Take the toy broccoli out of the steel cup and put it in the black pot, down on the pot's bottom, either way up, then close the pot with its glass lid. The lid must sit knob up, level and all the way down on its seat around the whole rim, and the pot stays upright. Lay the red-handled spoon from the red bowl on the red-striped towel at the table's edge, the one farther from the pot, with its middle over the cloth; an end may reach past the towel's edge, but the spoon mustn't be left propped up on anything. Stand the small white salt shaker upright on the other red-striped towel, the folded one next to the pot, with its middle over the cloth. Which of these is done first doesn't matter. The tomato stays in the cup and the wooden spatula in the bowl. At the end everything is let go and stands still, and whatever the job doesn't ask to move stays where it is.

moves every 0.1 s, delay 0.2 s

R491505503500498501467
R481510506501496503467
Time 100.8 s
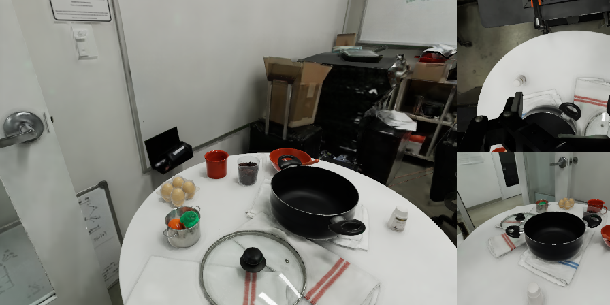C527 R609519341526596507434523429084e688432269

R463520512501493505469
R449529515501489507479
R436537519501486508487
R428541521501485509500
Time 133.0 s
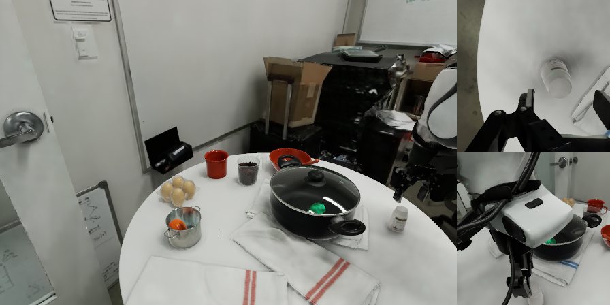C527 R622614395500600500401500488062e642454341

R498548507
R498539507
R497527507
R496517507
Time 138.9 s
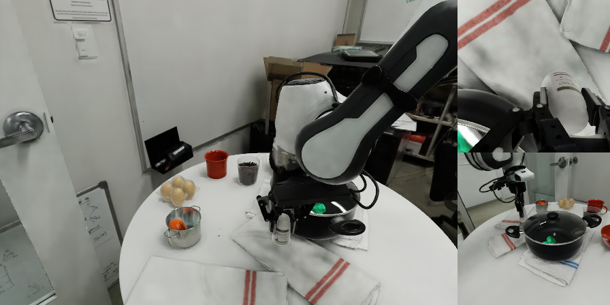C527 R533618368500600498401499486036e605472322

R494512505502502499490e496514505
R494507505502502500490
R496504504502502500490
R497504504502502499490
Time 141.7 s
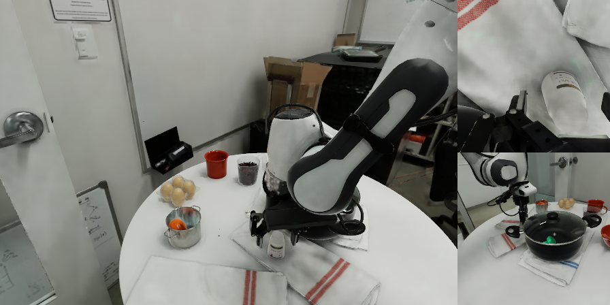C527 R531628370500600499401500488076e602482325

hold
hold
hold
hold
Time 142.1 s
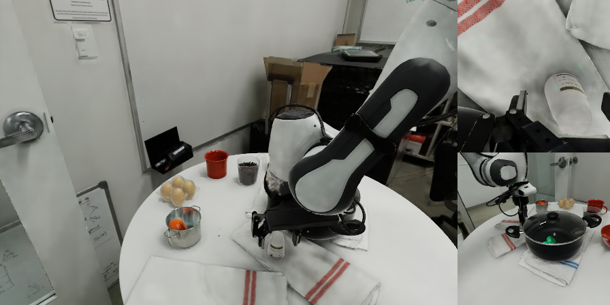C527 R532628370501600499401501488076e602482325

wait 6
R499491500
R499480500
R499460500500499501500
R500443499500498501500
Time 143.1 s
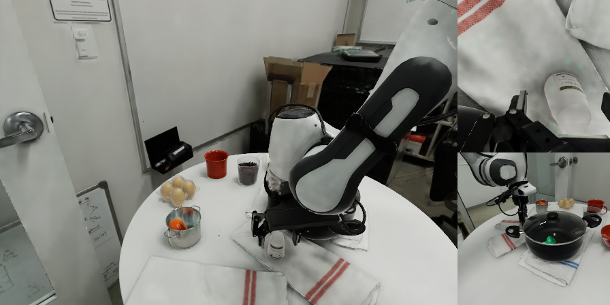C527 R532627370500600500401500488076e603479325

R504427500500495501500
R508416500500493500500
R518417512500490500500
R526421524501489500500
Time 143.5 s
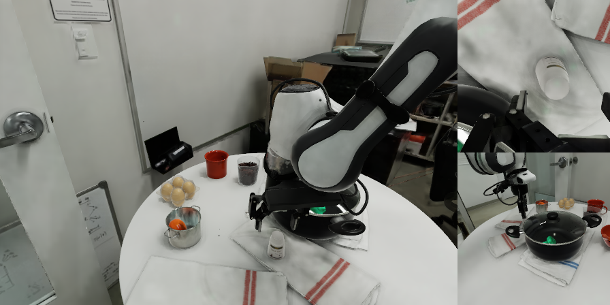C527 R529610371497600501401497487076e607470323

R537442542501488500462
R545461557501488500462
R549482567501488500464
R548496571501488500474
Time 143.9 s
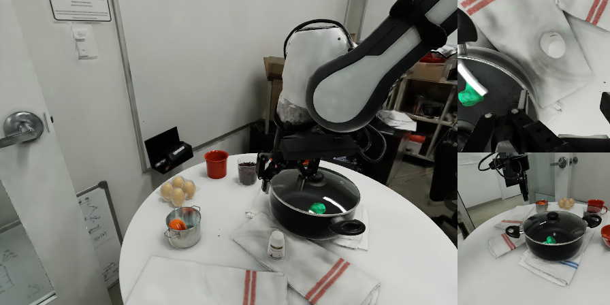C527 R535589381494600503402495478064e617458323

R544503571500488501482
R538504571500488502491
R532504573500488503500
R528505575501488504500
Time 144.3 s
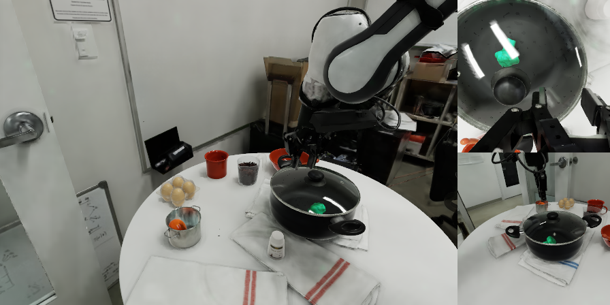C527 R552587402494600505405495470038e624456330

R526507577500488504500
R526508577500488504500
R525511578499488504500
R525514578499488504500
